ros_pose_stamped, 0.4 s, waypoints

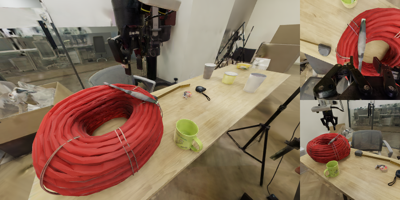R 607 246 306, 7 1 -100, -40 92 -2, 48. Camera 303 370 408, 70 -42 -58, -53 -85 -4
pose: {position: {x: 0.6069, y: 0.2455, z: 0.3061}, orientation: {x: -0.202, y: 0.979, z: -0.001, w: 0.036}}
gripper: {position: 0.0482}

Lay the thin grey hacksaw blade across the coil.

pose: {position: {x: 0.6067, y: 0.2493, z: 0.3088}, orientation: {x: -0.201, y: 0.979, z: 0.006, w: 0.030}}
gripper: {position: 0.0479}
